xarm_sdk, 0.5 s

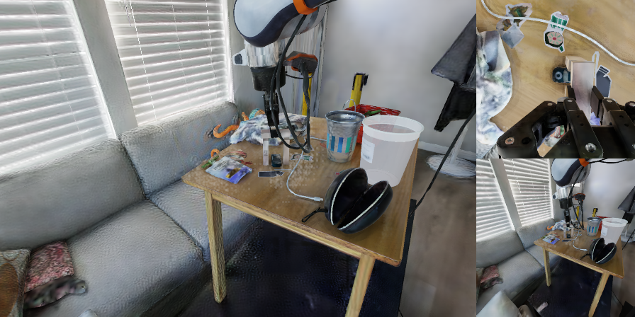R 573 165 99, -5 -10 -99, -74 67 -3, 24. Camera 149 598 345, 71 -52 -47, -62 -79 -6
arm.set_servo_cartesian([572.6, 164.9, 98.9, -178.1, -6.4, -132.3])
arm.set_gripper_position(233)

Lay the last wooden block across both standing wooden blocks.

arm.set_servo_cartesian([574.6, 163.2, 104.7, -180.1, -6.3, -130.8])
arm.set_gripper_position(0)
